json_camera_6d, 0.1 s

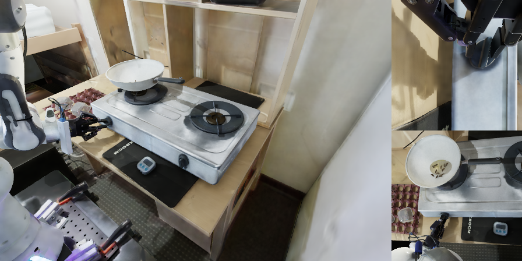R -413 -31 887, 76 -18 62, 16 -88 -44, 27. Camera 624, -1 -76 -65
{"arm": {"position": [-0.413, -0.031, 0.887], "rotation": [-0.629, -0.437, 0.643, 0.161, -0.882, -0.443], "gripper": 0.027}}

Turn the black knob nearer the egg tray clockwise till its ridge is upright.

{"arm": {"position": [-0.412, -0.029, 0.885], "rotation": [-0.625, -0.438, 0.646, 0.162, -0.882, -0.442], "gripper": 0.026}}
